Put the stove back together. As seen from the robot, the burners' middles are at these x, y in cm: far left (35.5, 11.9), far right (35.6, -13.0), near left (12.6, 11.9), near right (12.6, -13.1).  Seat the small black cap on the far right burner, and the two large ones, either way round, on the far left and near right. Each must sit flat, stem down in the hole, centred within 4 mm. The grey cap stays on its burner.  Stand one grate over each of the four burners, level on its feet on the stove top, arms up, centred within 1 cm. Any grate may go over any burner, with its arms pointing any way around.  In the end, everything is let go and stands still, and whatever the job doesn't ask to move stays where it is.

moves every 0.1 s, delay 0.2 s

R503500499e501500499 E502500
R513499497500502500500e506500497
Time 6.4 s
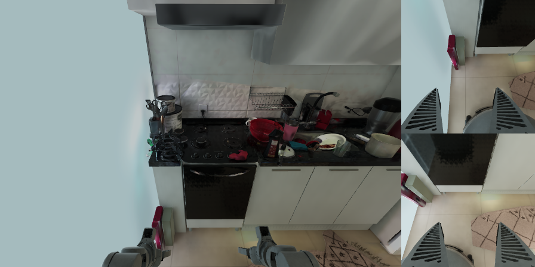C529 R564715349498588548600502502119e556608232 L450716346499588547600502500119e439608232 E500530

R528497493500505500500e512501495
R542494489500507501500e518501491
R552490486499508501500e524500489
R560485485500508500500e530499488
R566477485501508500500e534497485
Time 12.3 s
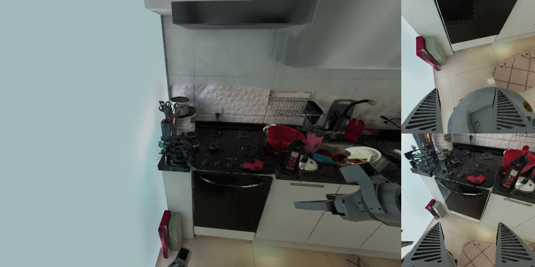C530 R594616341484577562597501524119e623572219 L487717326514591540594500466119e439607227 E500530

B521492514
B521492514
B521491515
B521491514
B521491514
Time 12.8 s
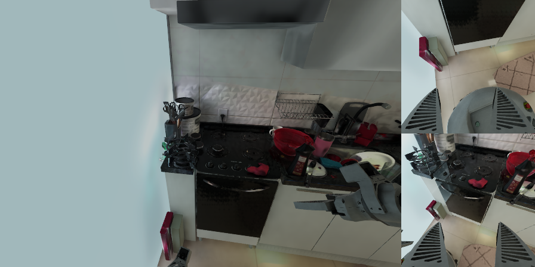C530 R593620340484577562597501524119e623577219 L487721325514591540594500466119e439611225 E500530

B521491514
B521492515
B521492515
B521492515
B521492514
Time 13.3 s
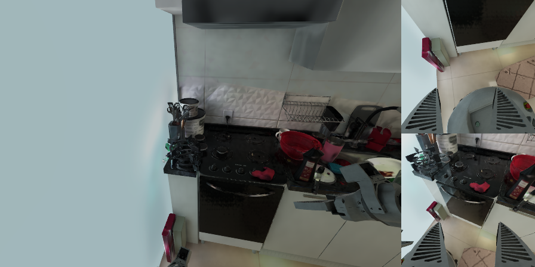C530 R588622345484577562597501525119e619578224 L482723329514591540594500467119e435613229 E500530

B521491514
B521491514
B521491514
B521491514
B521491514
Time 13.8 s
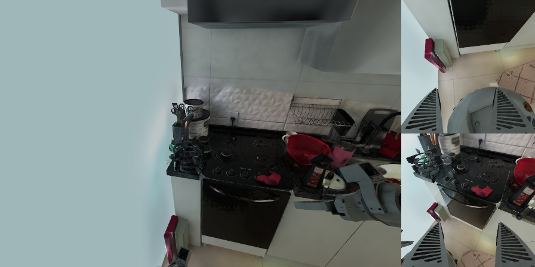C530 R594618342484577562597501525119e624574220 L487719326514591540594500467119e440609226 E500530

B521492514
B521492515
B521492515
B521491515
B521491514
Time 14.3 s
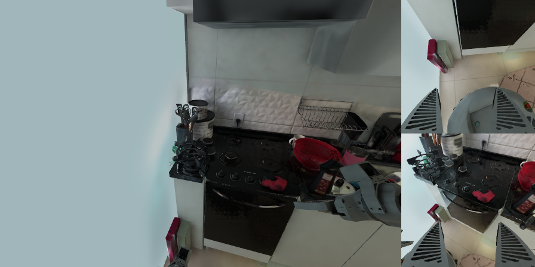C530 R591618340484577562597501524119e621574218 L484719325514591540594500466119e437609226 E500530

B521491514
B521491514
B521491514
B521491515
B521491515
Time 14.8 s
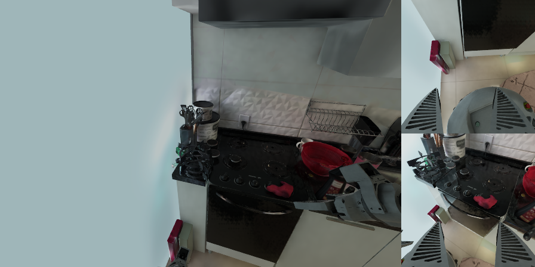C530 R593616343484577562597501525119e623572221 L487717327514591540594500467119e439607227 E500530

B521491514
B521491514
B521491514
B520492514
B520492514
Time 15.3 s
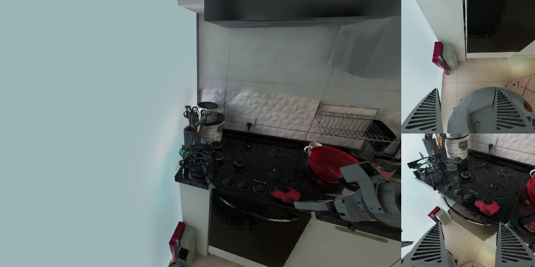C530 R592619343484577562597501525119e623575222 L485720327514591540594500467119e439610227 E500530

B520492514
B520491514
B521491514
B521491514
B521491515
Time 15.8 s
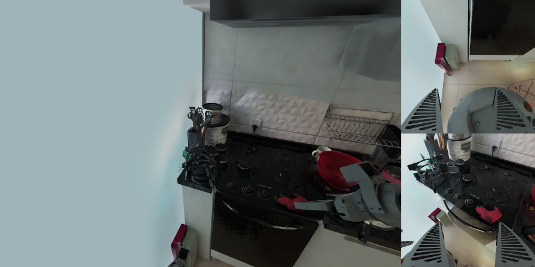C530 R592619342484577562597501524119e622575220 L485720327514591540594500466119e438610227 E500530

B521491515
B521491515
B521492514
B521492514
B521492514
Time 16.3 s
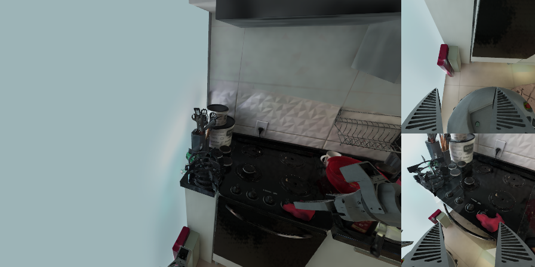C530 R592618341484577562597501525119e622574219 L486719326514591540594500467119e438609226 E500530

B521492514
B521492515
B521493514
B521493514
B521493514
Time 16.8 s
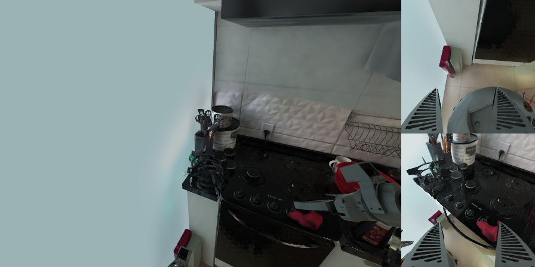C530 R592616337484577562597501525119e622572216 L485717322514591540594500467119e438607221 E500530

B521493515
B522493515
B522493514
B522493514
B522493514
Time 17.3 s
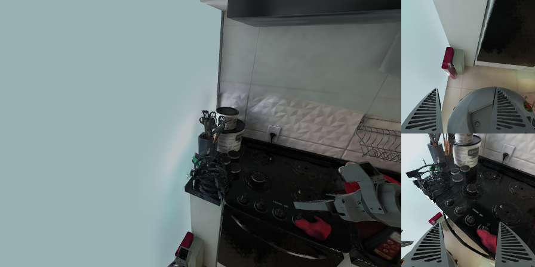C530 R596619344483577562597501526119e628575223 L490720327513591540595500468119e444610227 E500530

B521493514
B521493514
B521493514
B521493514
B522493515
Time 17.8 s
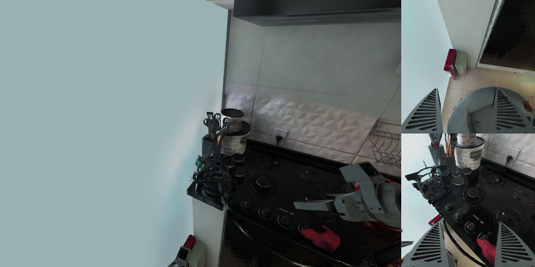C530 R595619337484577562597501524119e625575216 L489720322514591540594500466119e441610222 E500530

B522493515
B522493515
B522493514
B521493514
B521493514
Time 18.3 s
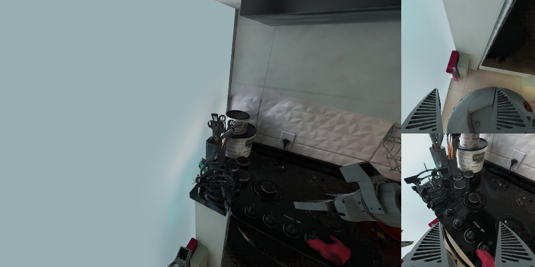C530 R594619341484577562597501524119e623575219 L487720325514591540594500466119e440610225 E500530

B521493514
B521493514
B522493514
B522493515
B522493515
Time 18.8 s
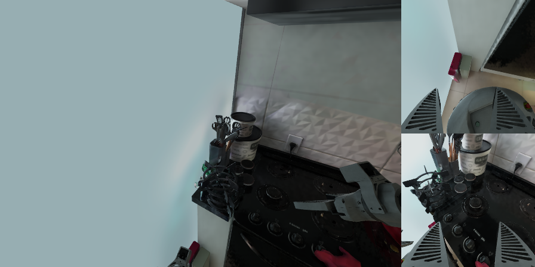C530 R598618344483577562597501526119e630574222 L492719327513591540595500468119e446609226 E500530

B522493515
B521493514
B521492514
B521492514
B521492514
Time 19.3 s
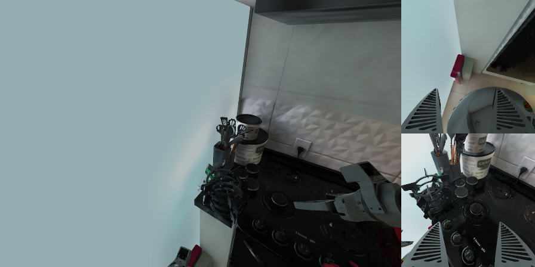C530 R593618343484577562597501525119e623574222 L486719327514591540594500467119e439609227 E500530

B522493514
B522493514
B522493515
B522493515
B521492514
